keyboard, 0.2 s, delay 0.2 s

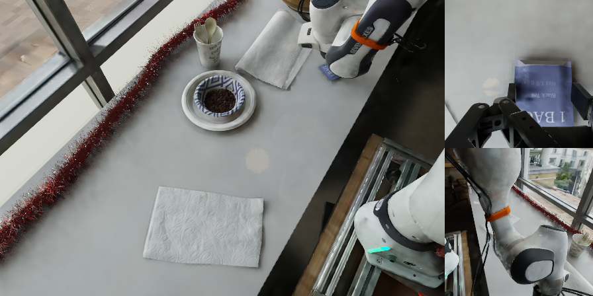R 358 736 659, 38 90 20, 44 1 -90, 63. Camera 750, -1 89 45, 100 1 0

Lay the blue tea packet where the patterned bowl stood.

> a21 r10 s22 x1
